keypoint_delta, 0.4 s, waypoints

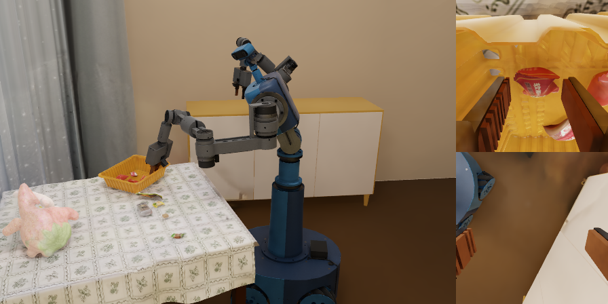R 70 571 2534, -11 99 0, -48 -6 87, 68. L -343 783 1888, -30 94 16, -45 0 -89, 31. Base. Head 35 43. Camera 818, 0 34 94, 100 0 0

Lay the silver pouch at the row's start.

R500500500 L487408462504504464513507506 B500500500
